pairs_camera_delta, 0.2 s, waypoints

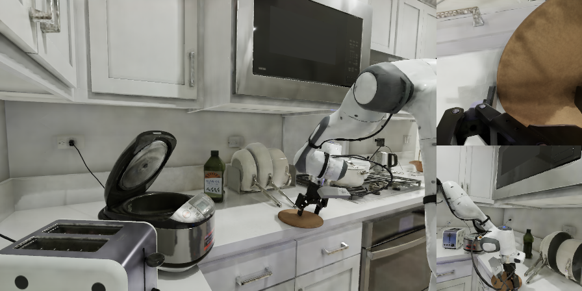R 405 314 957, -15 95 28, -95 -7 -29, 86. Camera 392, 1 -100 -8

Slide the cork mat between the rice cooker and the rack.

position x=-42 y=+11 z=-8 rotation rx=-0.7 ry=+3.2 rz=-1.8 grip=-1
